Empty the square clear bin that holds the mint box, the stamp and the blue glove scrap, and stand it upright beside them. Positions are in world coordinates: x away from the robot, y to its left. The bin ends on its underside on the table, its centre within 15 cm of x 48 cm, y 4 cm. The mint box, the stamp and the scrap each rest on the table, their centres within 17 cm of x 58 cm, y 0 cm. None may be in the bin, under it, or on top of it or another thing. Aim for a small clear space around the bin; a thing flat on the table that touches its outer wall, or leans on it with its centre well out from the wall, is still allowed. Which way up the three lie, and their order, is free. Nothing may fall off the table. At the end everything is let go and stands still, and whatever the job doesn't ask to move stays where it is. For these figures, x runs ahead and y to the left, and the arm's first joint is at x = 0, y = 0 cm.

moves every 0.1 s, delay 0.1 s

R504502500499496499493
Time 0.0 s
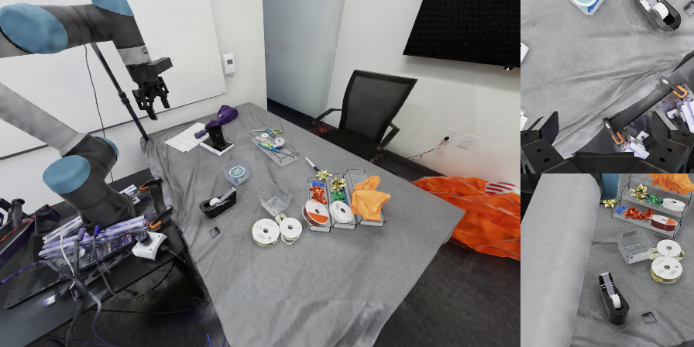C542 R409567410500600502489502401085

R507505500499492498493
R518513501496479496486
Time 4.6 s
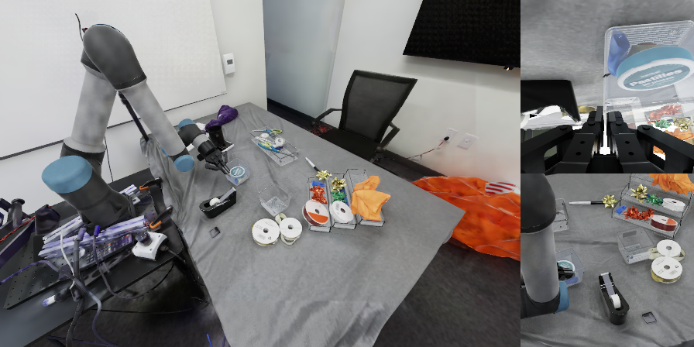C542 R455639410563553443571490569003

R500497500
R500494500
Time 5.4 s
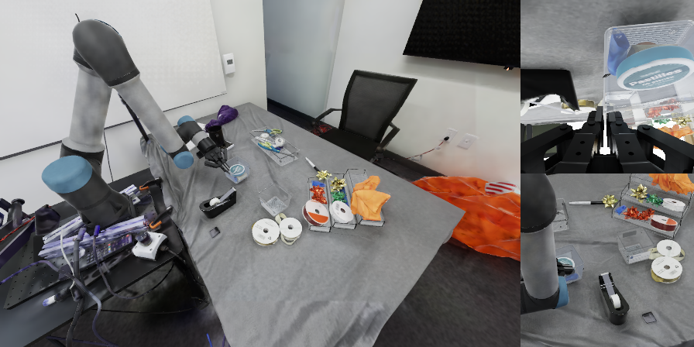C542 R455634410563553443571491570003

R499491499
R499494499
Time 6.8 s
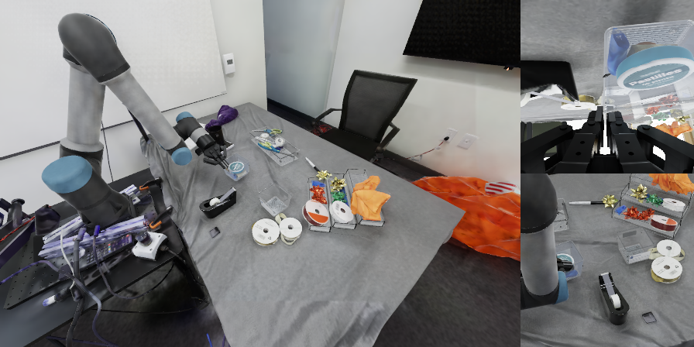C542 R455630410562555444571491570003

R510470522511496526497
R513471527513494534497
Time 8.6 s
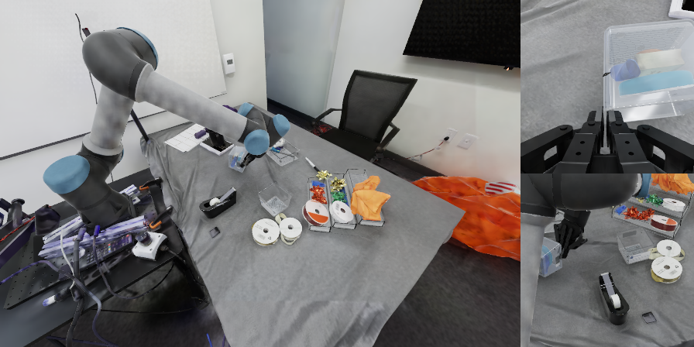C542 R471641423438576521536504593003

R490505502503500487497
R479504504499500475497
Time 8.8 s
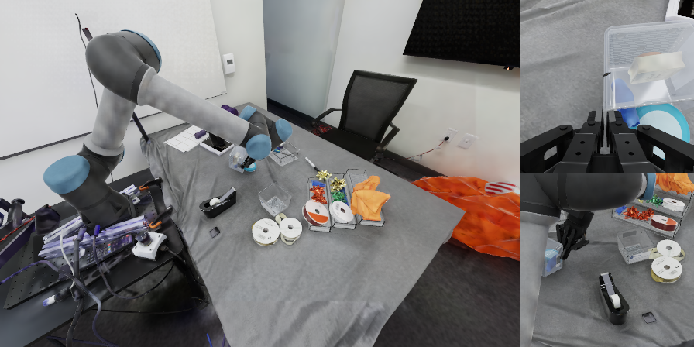C542 R470642423439575523537501593003

R463502507500500476497
R449501510501500481497
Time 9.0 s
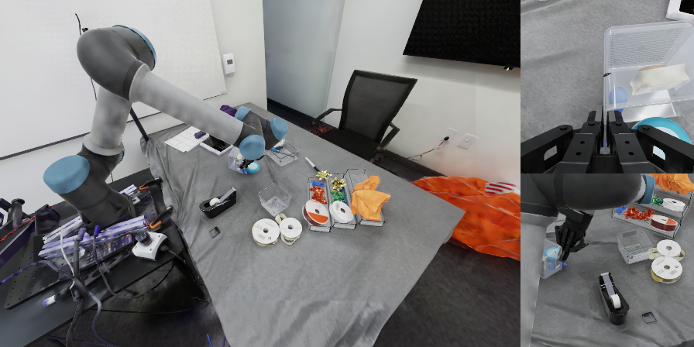C542 R468643423447582523537498593003

R435499513502500489497
R426499516503500497497
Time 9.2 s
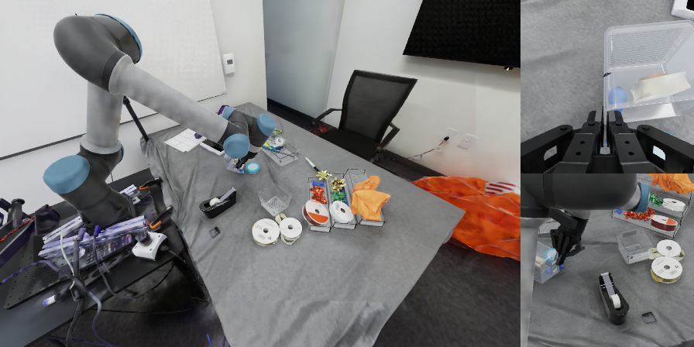C542 R461643424453585523536495593003

R428498517502500506497
R432499518500500514497
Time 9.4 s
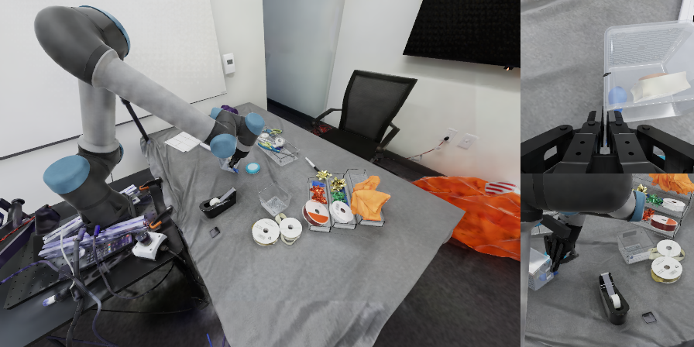C542 R452642426454585524536493593003

R452499514500499524497
R471499510501499533497
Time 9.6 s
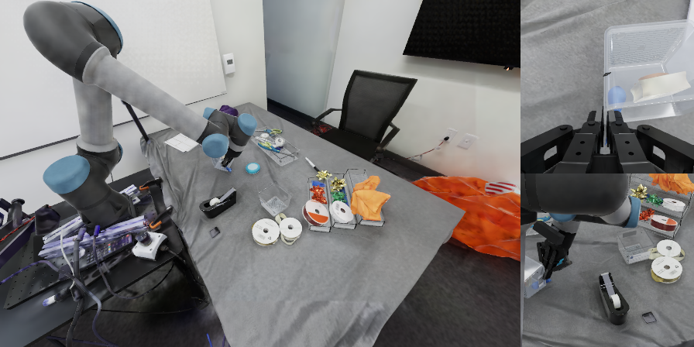C542 R445642429448582524537496593003

R486500506503498537497
R496502504506499538497
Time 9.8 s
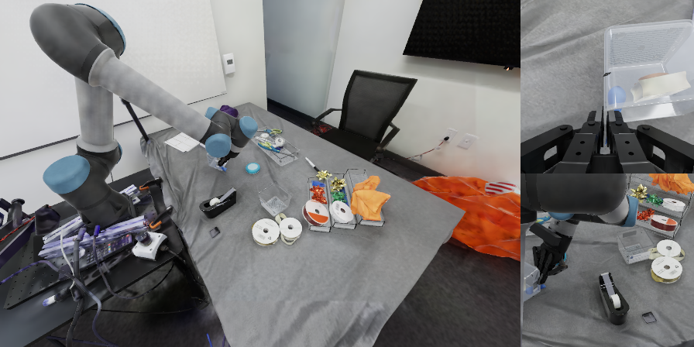C542 R442642430437574524537500593003

R501504502508499540497
R505506500510499541497
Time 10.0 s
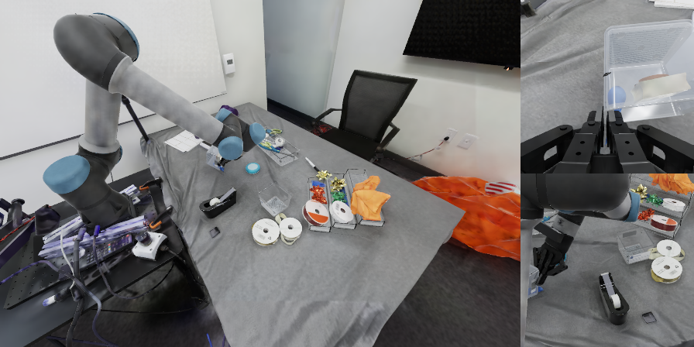C542 R441642430426562526536504593003

R505507499510500538497
R505507499509500535497
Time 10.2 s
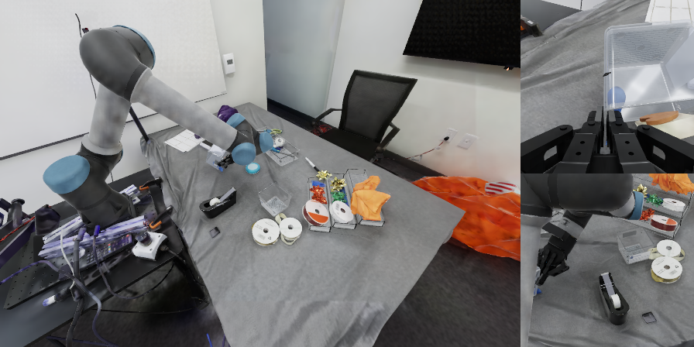C542 R442643430417548528535506594003

R500502500507500526497
R494498502505500519497
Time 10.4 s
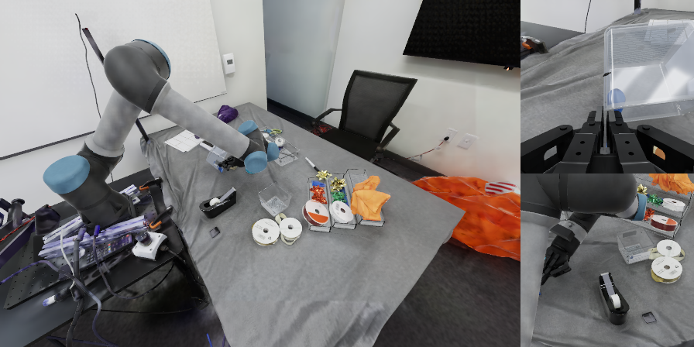C542 R442643430411535529534507594003

R488490503504500512497
R483484505502500507497
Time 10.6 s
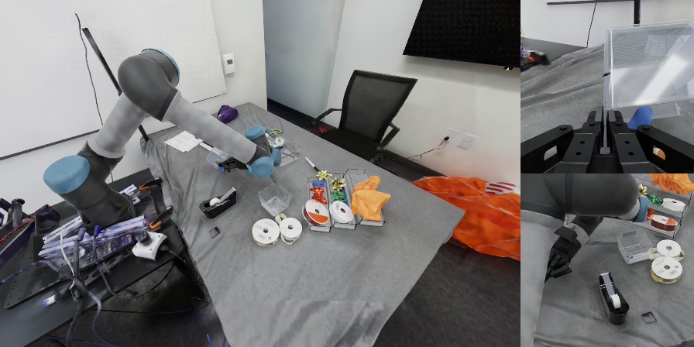C542 R441642430409528530533508594003

R482481505501500503497
R482480505500500500497
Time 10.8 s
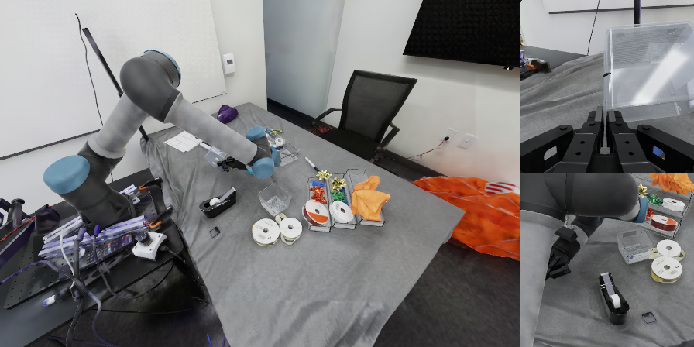C542 R440641431408525530533508594003

R486484504
R491489503
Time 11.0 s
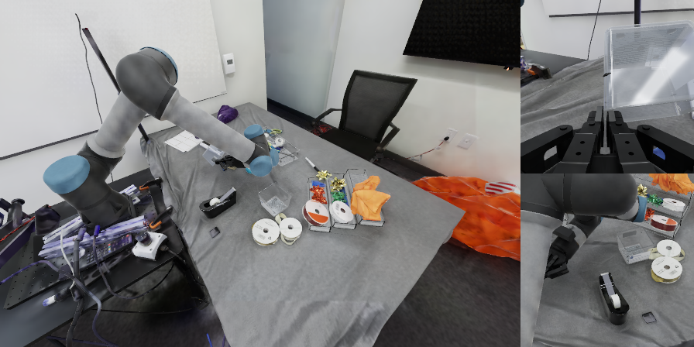C542 R437638431408525530533508594003

R494494502
R497497501
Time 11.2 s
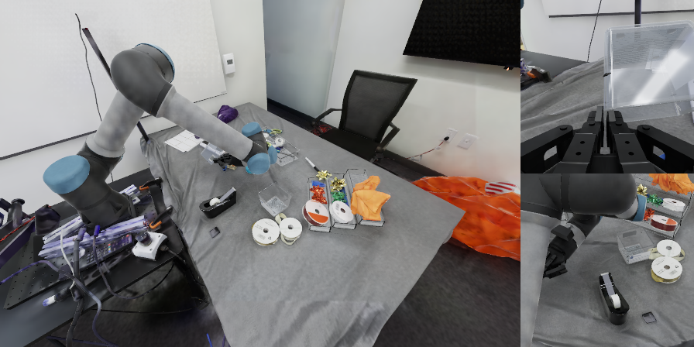C542 R437637431408526530533508594003

R498499501
hold
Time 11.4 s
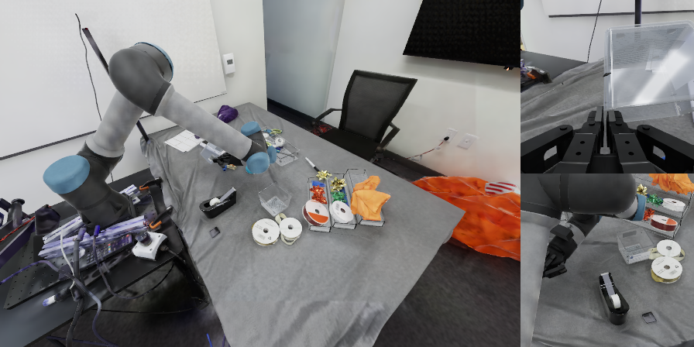C542 R436637431408526530533508594003

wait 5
R500499500499500497497
R499498500499501493497
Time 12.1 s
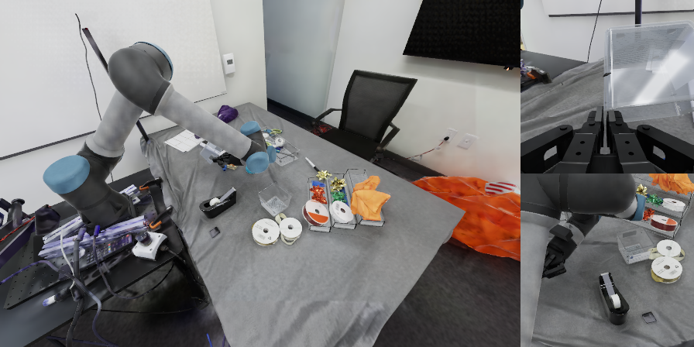C542 R436637432408526530533508594003

R497495500496502483497
R496493500493503473497
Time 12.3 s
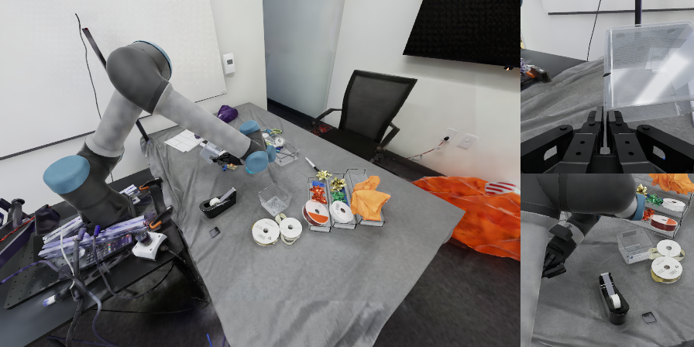C542 R436636432409530530534507594003

R492492500488505459497
R489491500484506448497
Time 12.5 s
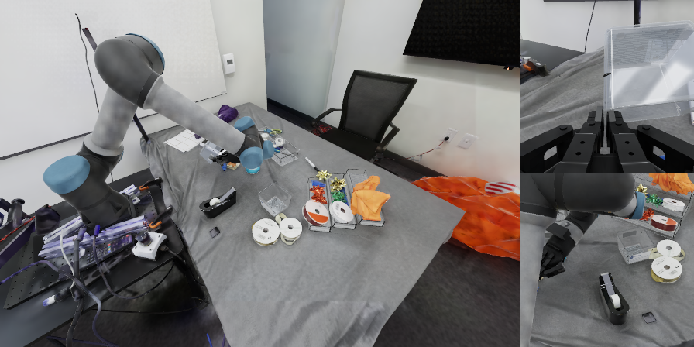C542 R435636432414542530536506593003

R485493501481507440497
R482494502478508434497
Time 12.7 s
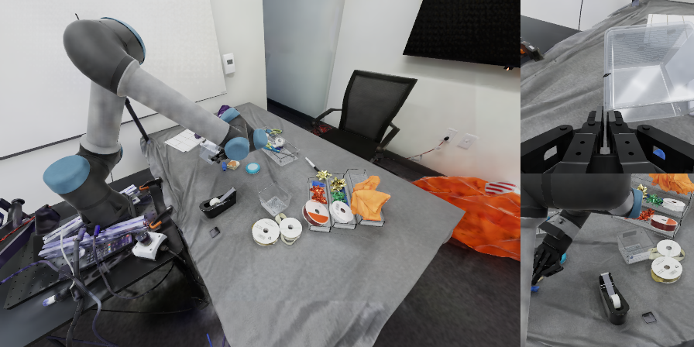C542 R434635432427562528539505592003

R478486503476509431497
R475477504475509429497
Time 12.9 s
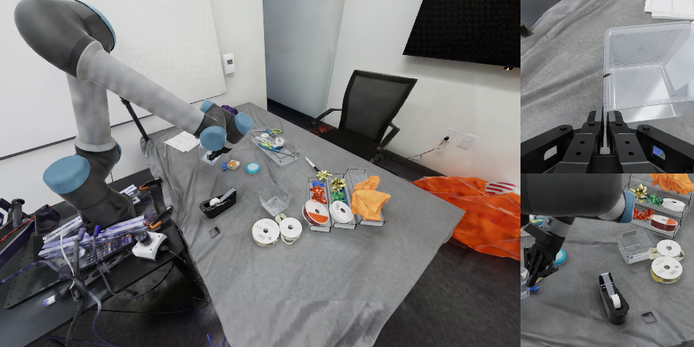C542 R431634432447582522542503591003

R472472505474509429497
R469470506473509429497
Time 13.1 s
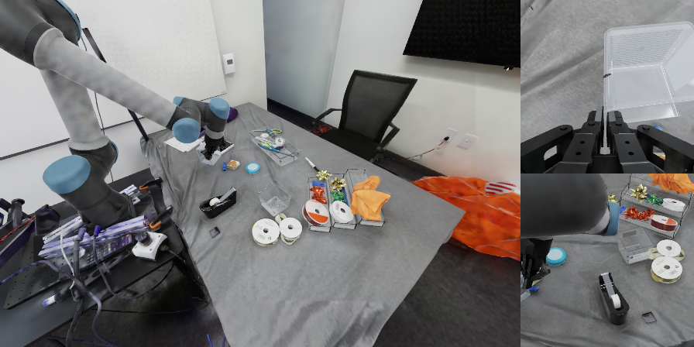C542 R428632433474596513545500589003

R466475508472509429497
R463480510472509429497
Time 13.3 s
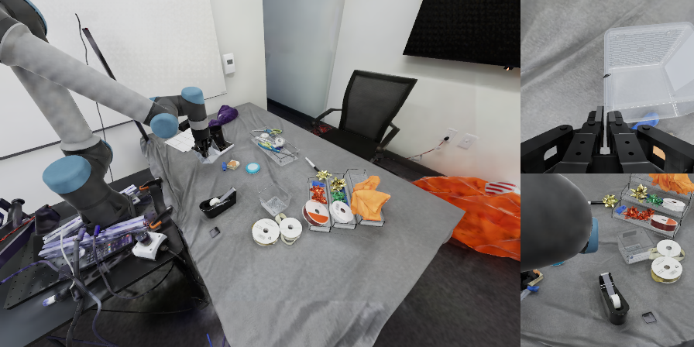C542 R424629434503600500547498588003

R462493511472509432497
R462503512473508435497
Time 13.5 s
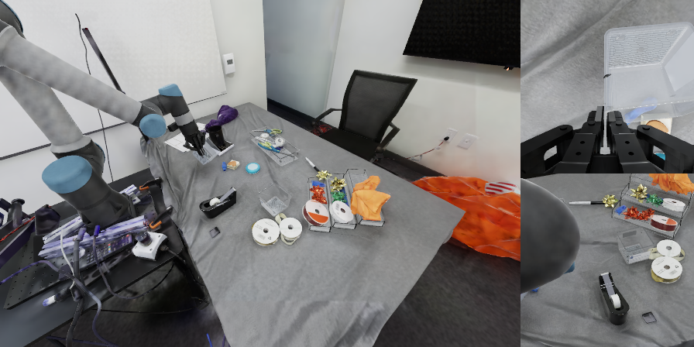C542 R420628435531594487550496587003

R465515511476507443497
R469523511478505451497
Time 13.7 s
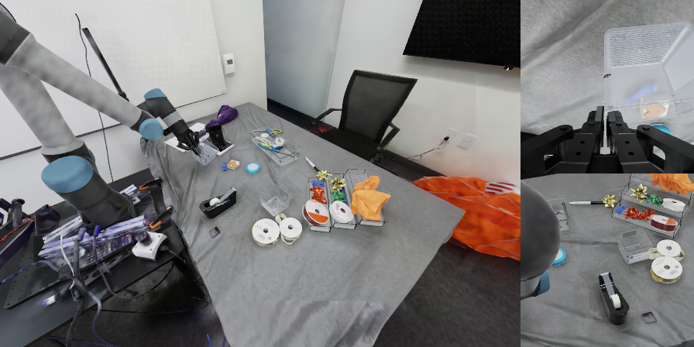C542 R416629436553581474551494586003

R475524509483503462497
R481524507487502472497
